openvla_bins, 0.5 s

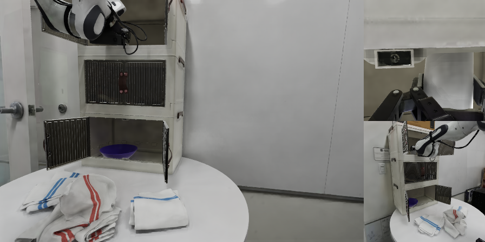R -296 -395 873, 6 7 100, -99 -8 6, 61. Camera 347, 3 -99 -12

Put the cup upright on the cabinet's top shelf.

127 142 130 128 128 127 61
